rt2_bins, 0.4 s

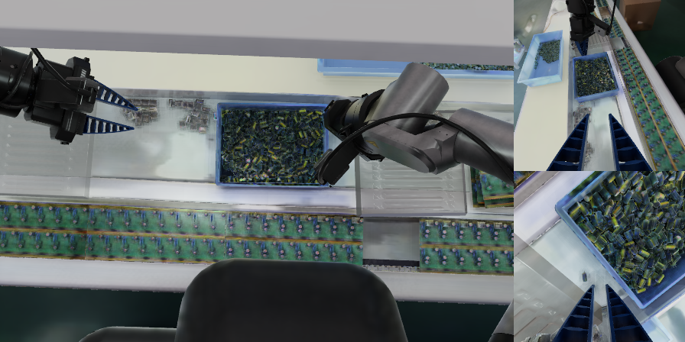R 409 -146 32, 12 17 -98, 56 80 21, 14. L 377 200 198, -7 -83 -55, -99 14 -8, 25. Camera 128 -6 1125, 19 1 -98, 4 -100 0

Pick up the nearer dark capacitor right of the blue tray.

0 114 125 128 104 144 137 222 128 128 128 128 128 128 189
